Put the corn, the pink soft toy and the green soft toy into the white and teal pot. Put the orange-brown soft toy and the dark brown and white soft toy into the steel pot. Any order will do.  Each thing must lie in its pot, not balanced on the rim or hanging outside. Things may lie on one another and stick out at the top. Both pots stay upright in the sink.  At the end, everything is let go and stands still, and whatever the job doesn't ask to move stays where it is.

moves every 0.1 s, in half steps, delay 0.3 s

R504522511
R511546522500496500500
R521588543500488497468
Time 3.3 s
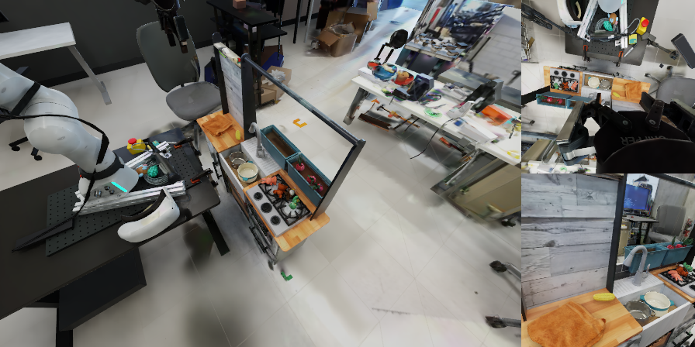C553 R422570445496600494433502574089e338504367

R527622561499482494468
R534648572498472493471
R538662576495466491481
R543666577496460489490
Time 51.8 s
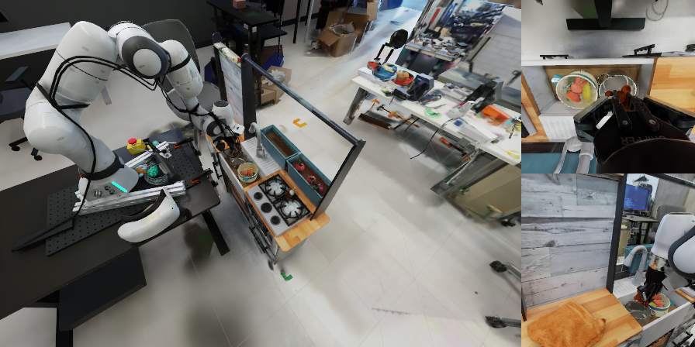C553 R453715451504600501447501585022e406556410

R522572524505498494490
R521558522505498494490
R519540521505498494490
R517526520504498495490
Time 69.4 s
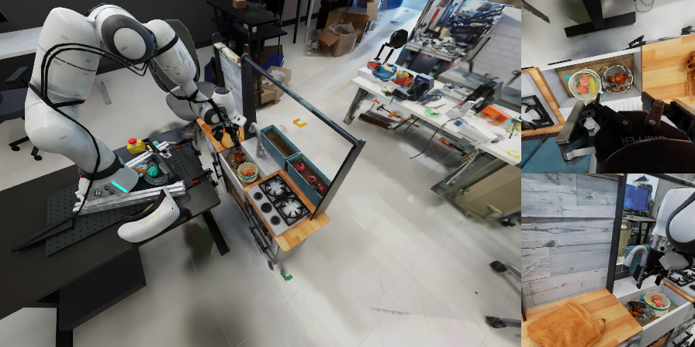C553 R458699453505600502462500593089e399544409

hold
hold
hold
hold
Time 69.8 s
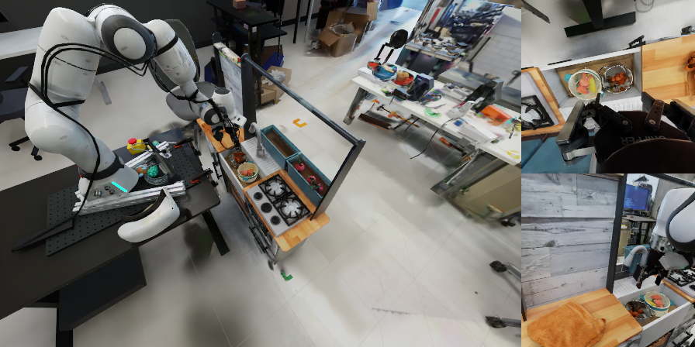C553 R458699453505600502462500593089e399544409

hold
hold
hold
hold
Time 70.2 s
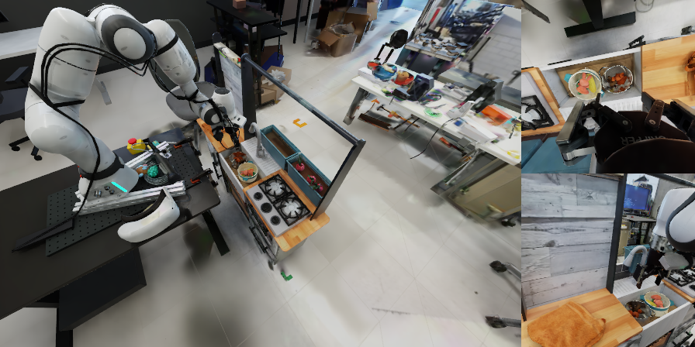C553 R458699453505600502462500593089e399544409

done
